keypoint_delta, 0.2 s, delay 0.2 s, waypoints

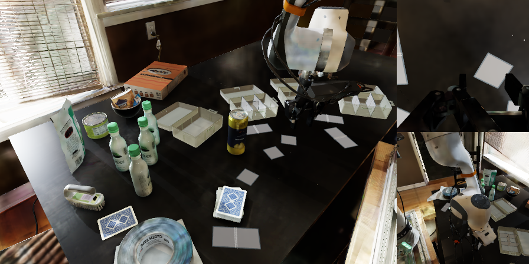R 318 475 658, 0 100 0, -98 0 -21, 52. Camera 546, -2 60 80, 100 3 0

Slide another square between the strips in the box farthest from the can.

R444501462505501507494501499
